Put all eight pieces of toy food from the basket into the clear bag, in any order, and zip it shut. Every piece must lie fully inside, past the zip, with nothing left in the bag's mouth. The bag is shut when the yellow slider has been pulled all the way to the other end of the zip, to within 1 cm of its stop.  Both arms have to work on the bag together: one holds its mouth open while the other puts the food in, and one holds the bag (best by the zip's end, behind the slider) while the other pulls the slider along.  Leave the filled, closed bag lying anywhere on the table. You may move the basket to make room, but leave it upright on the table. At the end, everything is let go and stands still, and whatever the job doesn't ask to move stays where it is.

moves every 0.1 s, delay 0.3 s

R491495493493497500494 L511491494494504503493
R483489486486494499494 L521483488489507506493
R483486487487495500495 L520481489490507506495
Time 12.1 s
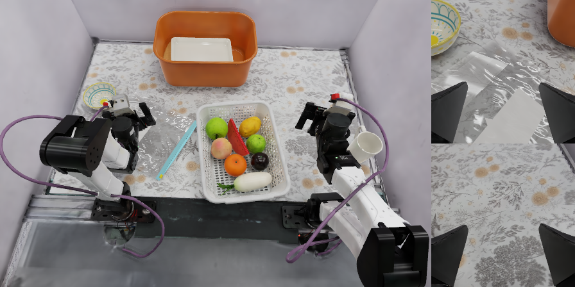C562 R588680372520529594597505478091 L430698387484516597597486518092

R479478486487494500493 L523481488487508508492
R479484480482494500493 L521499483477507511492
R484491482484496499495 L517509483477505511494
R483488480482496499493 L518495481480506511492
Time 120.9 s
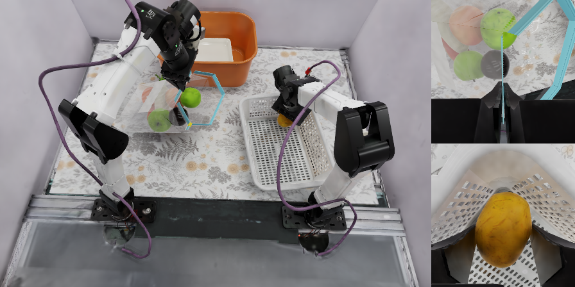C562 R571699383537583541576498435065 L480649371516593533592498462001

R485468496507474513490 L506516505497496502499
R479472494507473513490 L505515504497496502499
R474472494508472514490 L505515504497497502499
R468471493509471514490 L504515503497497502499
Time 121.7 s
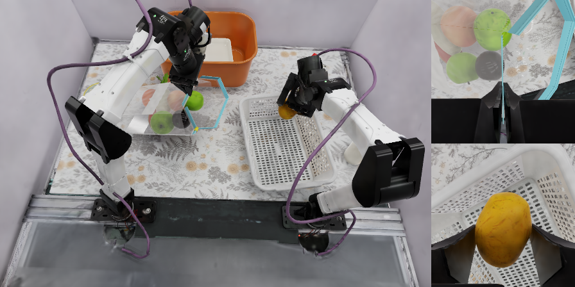C562 R564681381502581559593521469065 L484654371515594530593497464001

R454470482510472515490 L498496498
R451469481511471516490 L498496498
R449469479511470516490 L499496498
R450468479511470516490 L499496498
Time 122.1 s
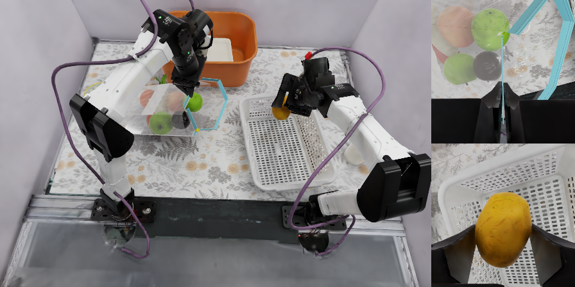C562 R556676377480576562594532492065 L484655371513595529594498465001

R450467478511470516490 L499497498
R450467477511470516490 L499499498
R451467476511470516490
R462472481510477513490
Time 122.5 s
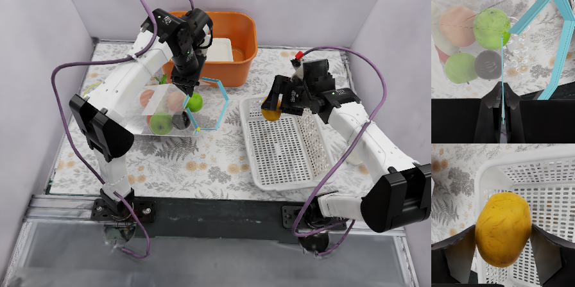C562 R544670373457568560589542515065 L484655371513595530594498466001

R465472482509478513490
R468473482509480512490
R468472481509480512490
R474475484508483510490
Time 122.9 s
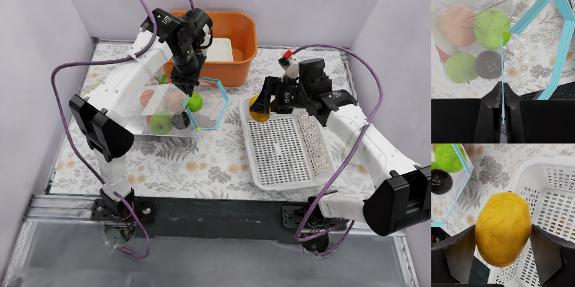C562 R533665368439559553579549536065 L484655371513595530594498466001

R477477485507485509490
R479478486507486509490
R479479485506486509490
R479479486506486508490
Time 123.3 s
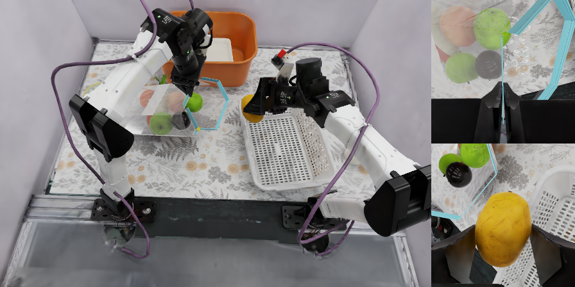C562 R527662366429553547571552547065 L484655371513595530594498466001

R481481486506487508490
R481481487506487507490
R482481487506488507490
R483483488505489507490
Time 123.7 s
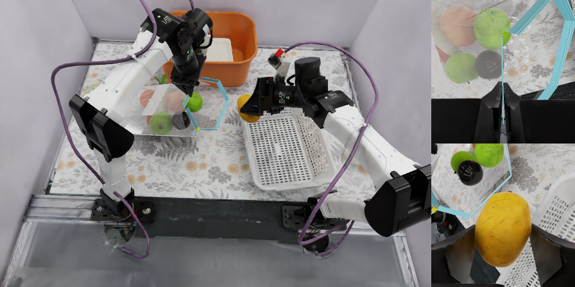C562 R524660364424549543565554554065 L484655371513595530594498466001

R486484490504490506490
R488485491504492506490
R490487492503493505490
R490487492503493505490
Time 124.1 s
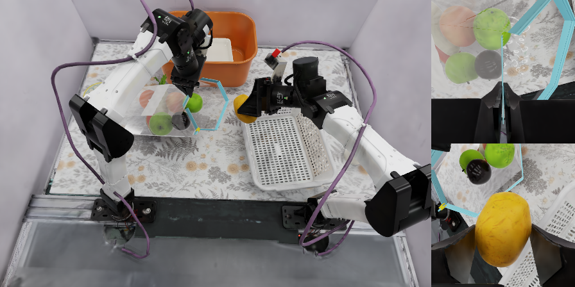C562 R521658363421546540561554558065 L484655371512595529594498465001

R491488492503493504490
R491488492503493504490
R492489493502494504490
R494491495502496503490
